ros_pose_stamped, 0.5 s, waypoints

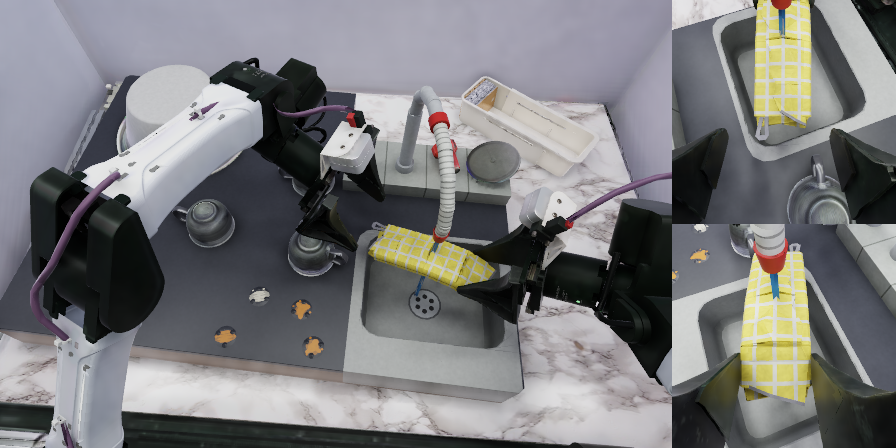R 255 -182 168, 42 85 -32, 90 -44 -1, 57. L 333 -33 181, -40 -82 -40, -90 44 1, 86. Camera 3 1 695, 52 1 -85, 1 -100 0
right_pose: {position: {x: 0.2552, y: -0.1817, z: 0.1683}, orientation: {x: -0.692, y: -0.426, z: -0.493, w: 0.311}}
right_gripper: {position: 0.0574}
left_pose: {position: {x: 0.3332, y: -0.0329, z: 0.1806}, orientation: {x: 0.447, y: -0.707, z: 0.287, w: 0.467}}
left_gripper: {position: 0.0861}

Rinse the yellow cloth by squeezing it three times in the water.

right_pose: {position: {x: 0.2551, y: -0.1815, z: 0.1685}, orientation: {x: -0.692, y: -0.426, z: -0.493, w: 0.311}}
right_gripper: {position: 0.0164}
left_pose: {position: {x: 0.3304, y: -0.0331, z: 0.1847}, orientation: {x: 0.442, y: -0.703, z: 0.286, w: 0.478}}
left_gripper: {position: 0.0869}
